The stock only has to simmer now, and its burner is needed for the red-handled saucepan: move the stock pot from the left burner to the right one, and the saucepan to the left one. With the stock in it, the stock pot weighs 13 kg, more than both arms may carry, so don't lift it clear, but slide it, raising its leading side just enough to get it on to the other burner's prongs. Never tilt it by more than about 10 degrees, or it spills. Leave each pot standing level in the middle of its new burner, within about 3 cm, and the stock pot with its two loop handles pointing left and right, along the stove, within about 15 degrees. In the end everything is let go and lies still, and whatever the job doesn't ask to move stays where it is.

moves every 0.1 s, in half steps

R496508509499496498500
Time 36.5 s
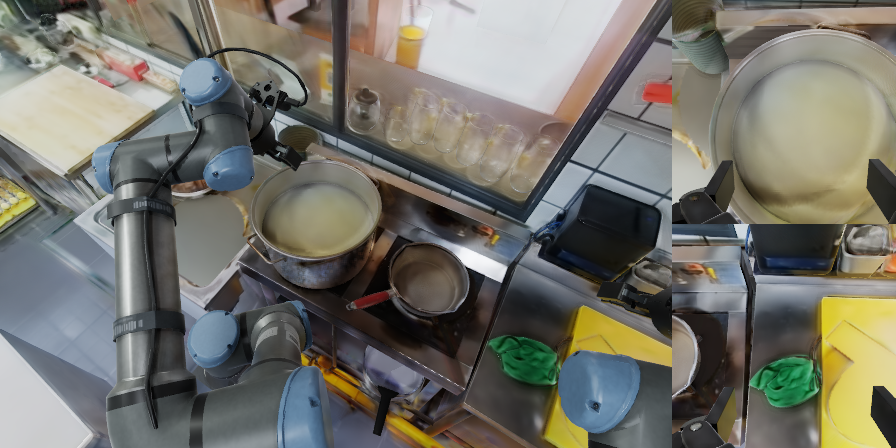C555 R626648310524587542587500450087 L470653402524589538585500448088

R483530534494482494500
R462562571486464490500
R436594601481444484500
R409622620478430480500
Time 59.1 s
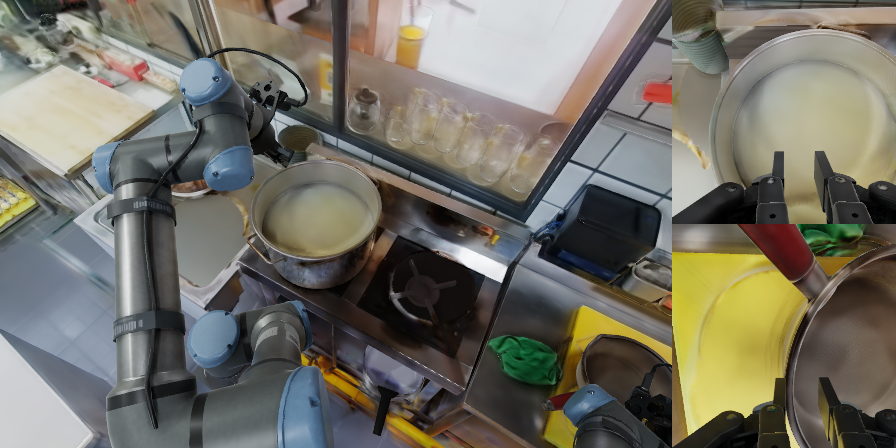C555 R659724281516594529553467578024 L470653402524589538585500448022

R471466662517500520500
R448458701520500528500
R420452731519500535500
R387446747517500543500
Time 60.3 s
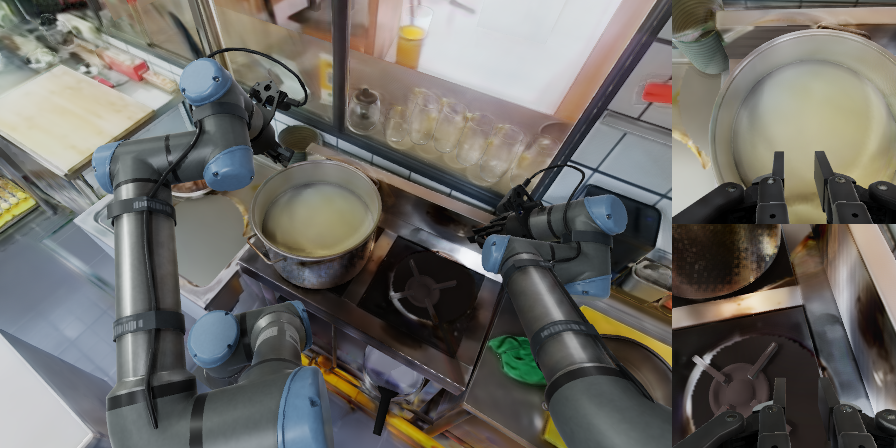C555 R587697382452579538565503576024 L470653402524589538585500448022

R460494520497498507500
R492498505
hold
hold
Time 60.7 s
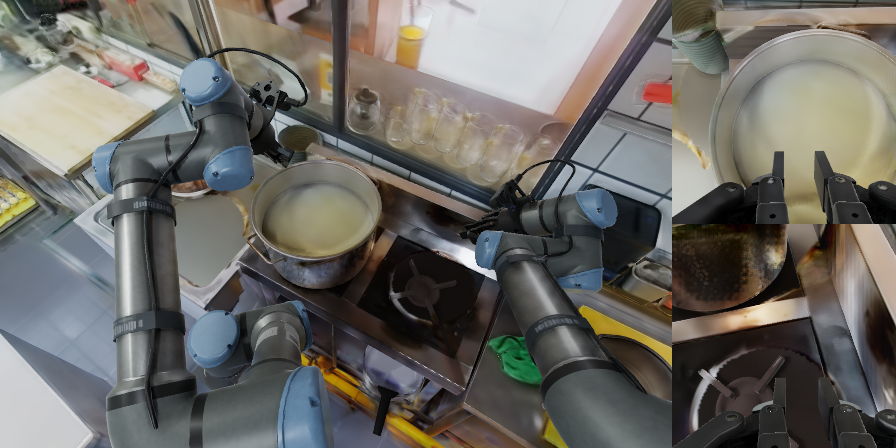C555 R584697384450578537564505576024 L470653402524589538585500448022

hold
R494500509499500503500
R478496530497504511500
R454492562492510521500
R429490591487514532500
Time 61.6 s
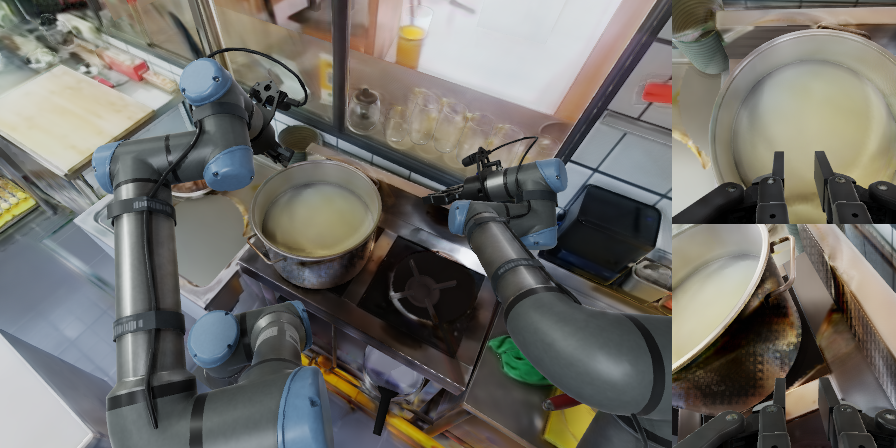C555 R560695412429563532565541564024 L470653402524589538585500448022

R379512601468508543500
R387516584468506539500
R404516565471504532500
R425514546475502525500
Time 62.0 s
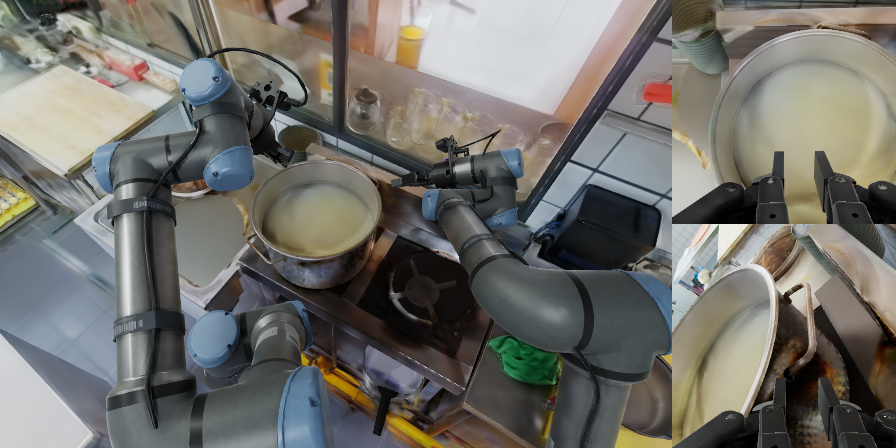C555 R541697427417550524555567551024 L470653402524589538585500448022

R453510527484500517500
R477506512493500507500
R494502501
hold
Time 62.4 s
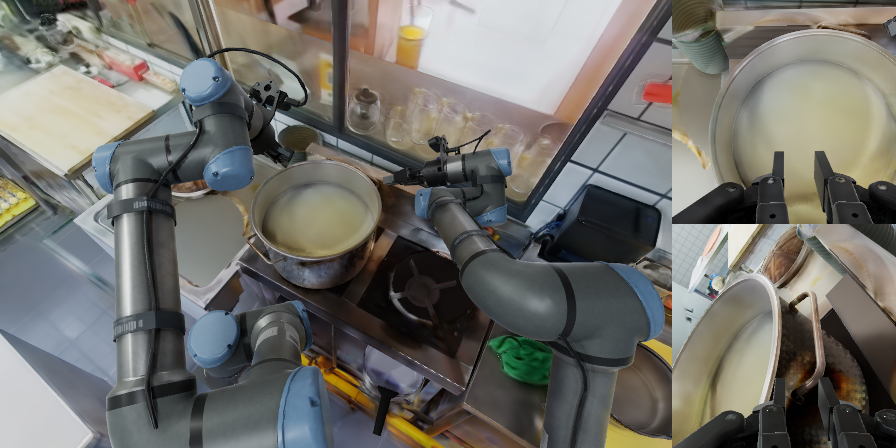C555 R536698429414547522551572547024 L470653402524589538585500448022

hold
hold
R492504510
R486510518
R481516523
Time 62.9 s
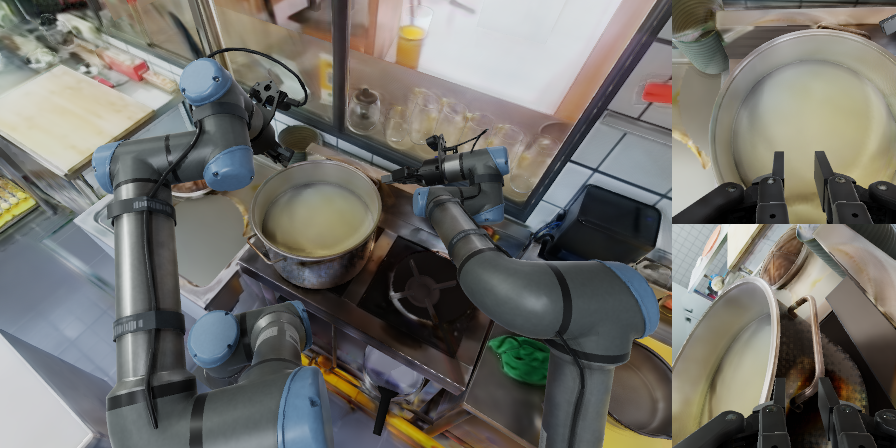C555 R535699431414547522551572547024 L470653402524589538585500448022

R482516520
R484514519
R486514518
R489514516
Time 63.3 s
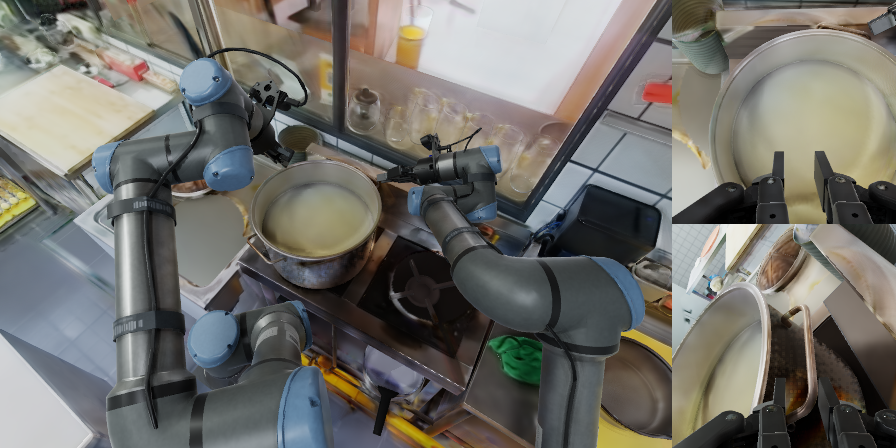C555 R533701434414547522551572547024 L470653402524589538585500448022

R487512513
R487510510
R486510508
R488510507
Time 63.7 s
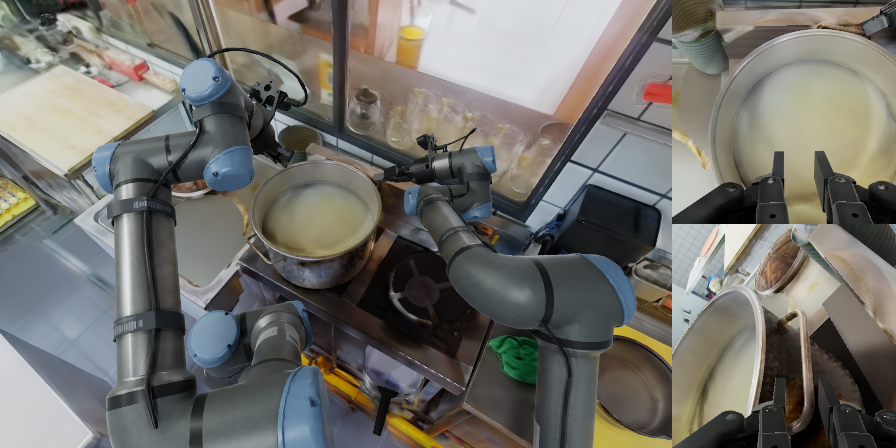C555 R530703437414547522551572547024 L470653402524589538585500448022

R488510507
R490508506
R492508505
R492508505
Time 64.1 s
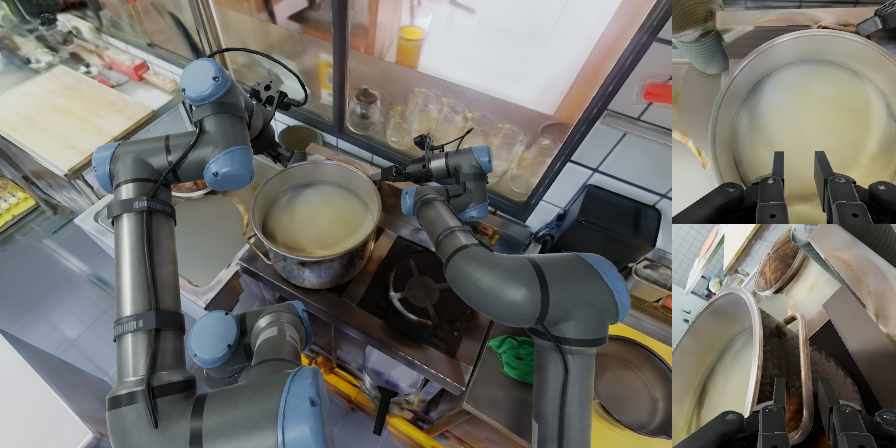C555 R529704438414547522551572547024 L470653402524589538585500448022

R493508504
R493506504
R493506504
R493506504
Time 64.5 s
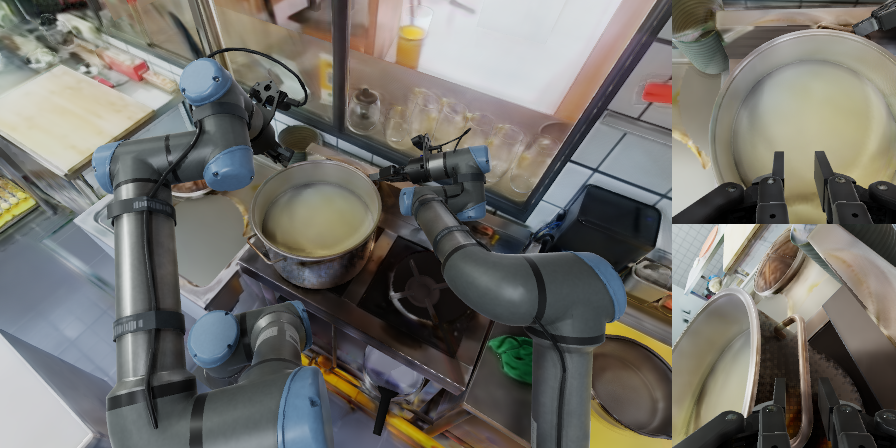C555 R527705438414547522551572547024 L470653402524589538585500448022

R495506503
R495504503
R495504503
R495506503
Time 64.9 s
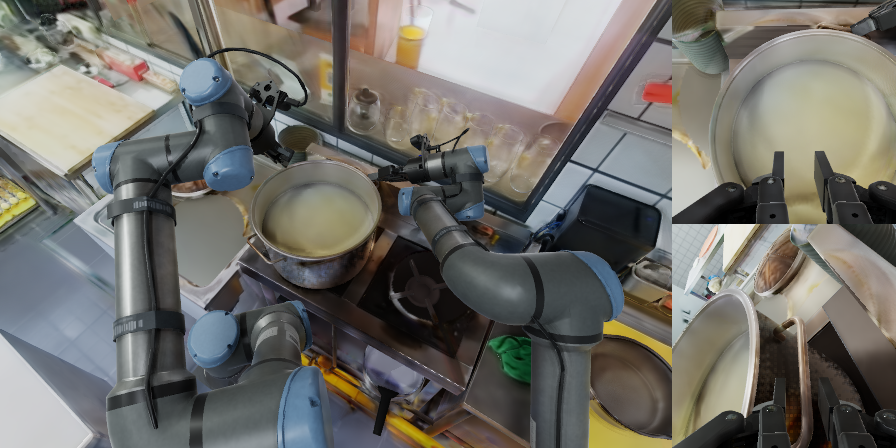C555 R527705439414547522551572547024 L470653402524589538585500448022

R495506503
R495506503
R495504503
R495506503
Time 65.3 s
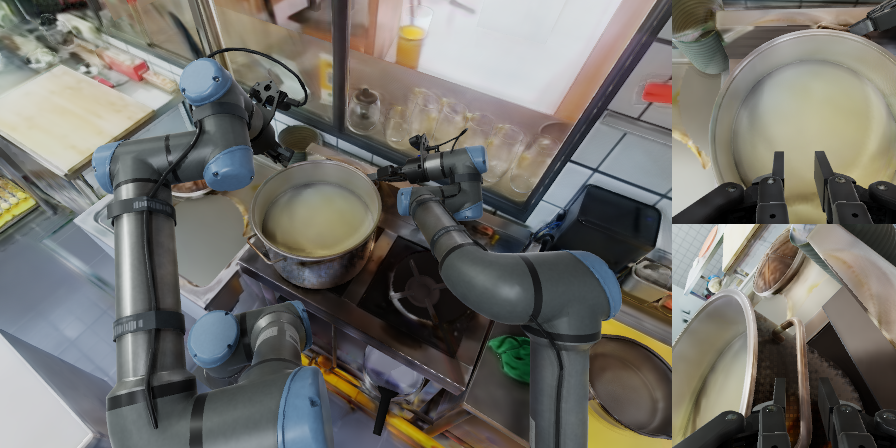C555 R526706439414547522551572547024 L470653402524589538585500448022

R495506503
R495506503
R497504502
hold
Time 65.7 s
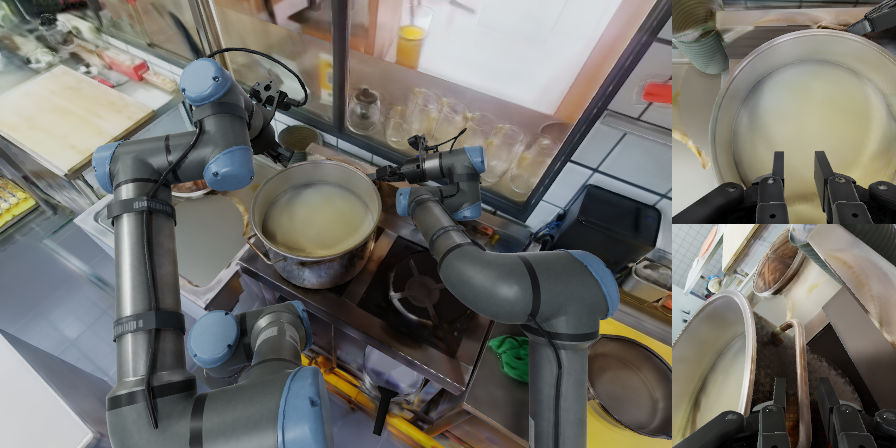C555 R525706440414547522551572547024 L470653402524589538585500448022

hold
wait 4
R500500500500500500476
R500500500500500500476
R500500500500500500477
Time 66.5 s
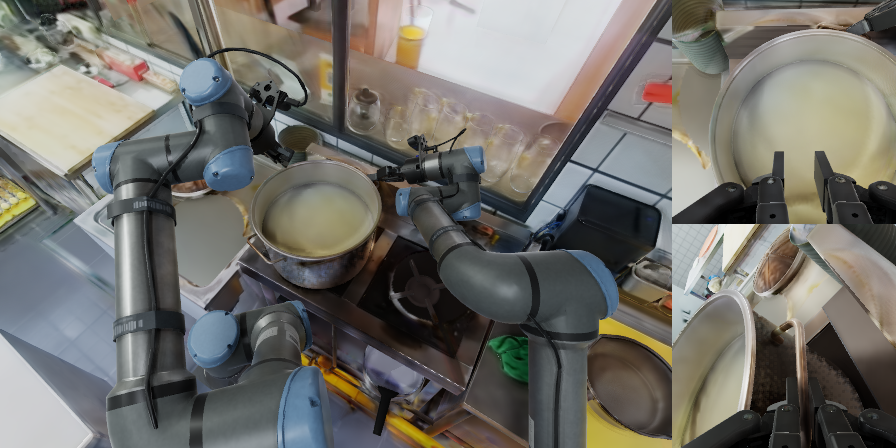C555 R525706440414547522551572547009 L470653402524589538585500448022

R500500500500500500492
R500500500500500500491
R500500500500500500491
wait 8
R503500498
R504500495500504500491
R508500490500506500491
R510500486500508500491
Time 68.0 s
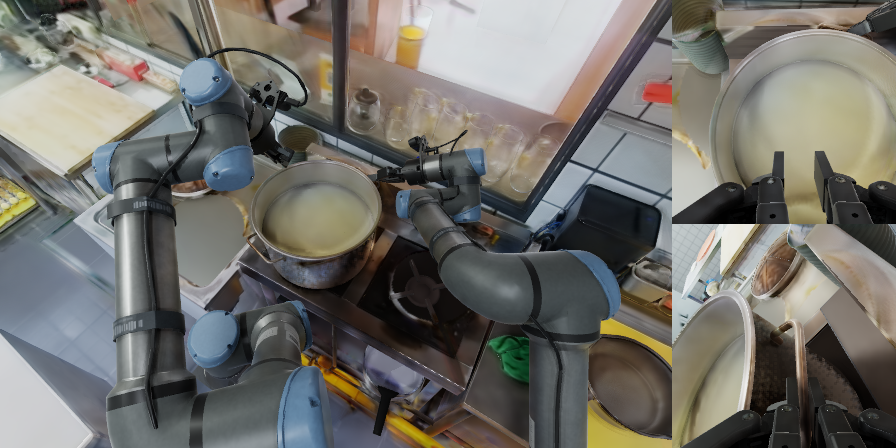C555 R526706439415547524552572546009 L470653402524589538585500448022

R514500484500508500491
R516500483500510500491
R519500481498512501491
R522500479498514501491
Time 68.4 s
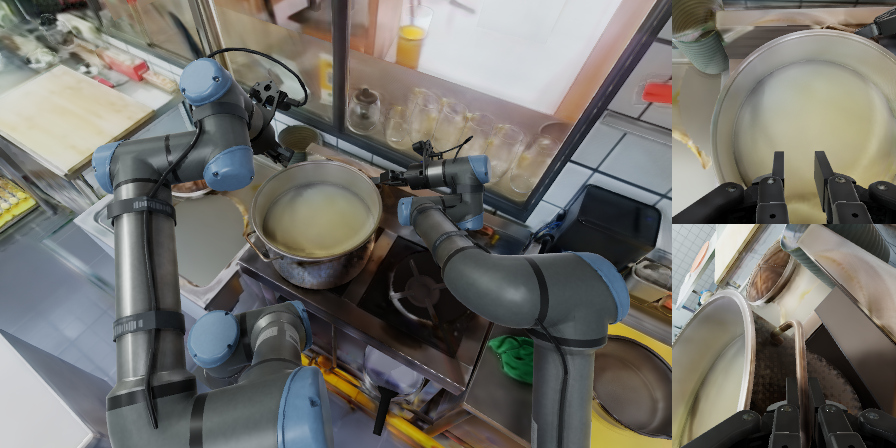C555 R528706437416546529555571544009 L470653402524589538585500448022

R526500477498514501491
R527500476497514499491
R526500474497514499491
R525500475497516502491
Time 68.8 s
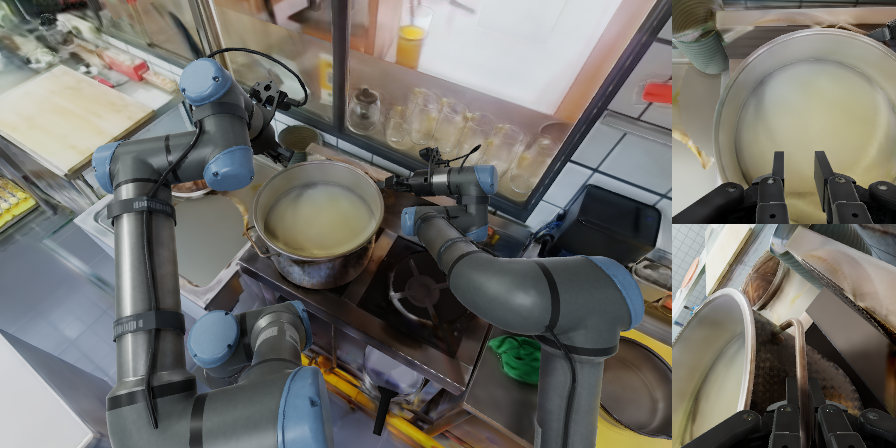C555 R532706432419547536558572537009 L470653402524589538585500448022

R524500474497516502491
R524500474497514502491
R523500472498514501491
R521500473498514501491
